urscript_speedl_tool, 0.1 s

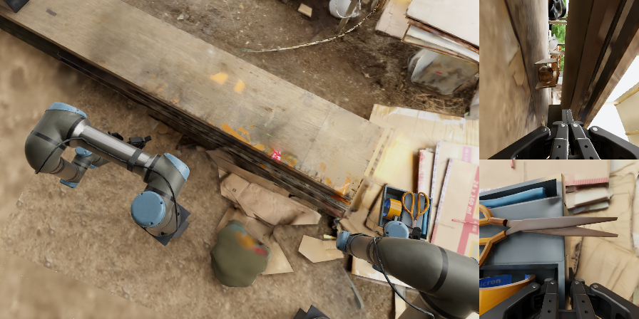R 673 1386 125, 40 91 9, -33 23 -91, 14. L -464 1451 589, 91 -7 41, -7 -100 -3, 1. Camera 1545, 0 95 31, 100 0 0

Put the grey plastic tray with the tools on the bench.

speedl(in_tool([-0.022, -0.146, -0.109, 0.00, -0.02, -0.06]), a=5) # right
rq_move(254) # right
speedl(in_tool([0.000, 0.000, 0.000, 0.00, 0.00, 0.00]), a=5) # left
rq_move(254) # left
